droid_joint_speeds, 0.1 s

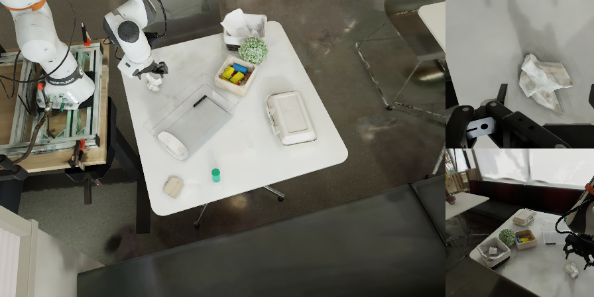R joints 13 6 -3 -166 72 166 32, 297 37 61, 2 25 -97, 100 -6 0, 87. Camera 497 -901 1200, 4 45 -89, 99 -12 -2

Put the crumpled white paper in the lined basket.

[-0.05, 0.25, 0.03, 0.15, 0.45, 0.00, -0.48, 0.00]
